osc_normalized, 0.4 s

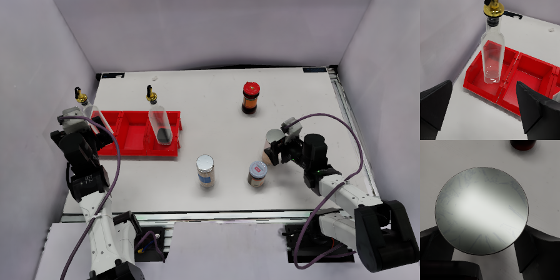R 296 -188 102, 77 52 -36, 56 -83 -1, 65. L 270 425 260, 90 40 -18, 41 -91 0, 85. Camera -199 17 952, 53 3 -85, -1 -100 -4

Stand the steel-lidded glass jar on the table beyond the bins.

[-0.020, -0.003, 0.224, -0.006, 0.039, 0.002, 0.45, 0.000, 0.000, 0.000, 0.000, 0.000, 0.000, -0.99]
